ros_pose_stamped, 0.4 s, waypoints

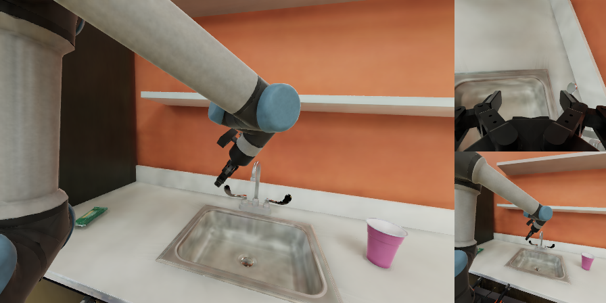R 500 -166 319, 34 53 -78, 94 -15 30, 85. Camera -62 -324 508, 95 25 -16, 27 -96 6
pose: {position: {x: 0.5004, y: -0.1657, z: 0.3190}, orientation: {x: -0.686, y: -0.646, z: -0.324, w: 0.083}}
gripper: {position: 0.0847}

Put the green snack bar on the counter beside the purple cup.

pose: {position: {x: 0.5189, y: -0.0373, z: 0.2783}, orientation: {x: -0.525, y: -0.811, z: -0.243, w: 0.088}}
gripper: {position: 0.0846}
